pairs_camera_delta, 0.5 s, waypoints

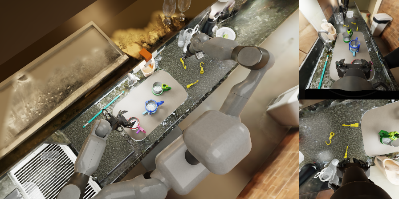R 255 -309 1283, -13 8 99, -87 47 -15, 20. L -123 115 1156, 48 -18 86, 65 73 -21, 89. Camera 1272, 0 -29 -96

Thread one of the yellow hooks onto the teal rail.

R: position x=+19 y=-3 z=+83 rotation rx=-0.3 ry=+3.1 rz=+10.3 grip=+1 | L: position x=-106 y=+40 z=-11 rotation rx=+0.4 ry=+0.0 rz=-1.3 grip=+1
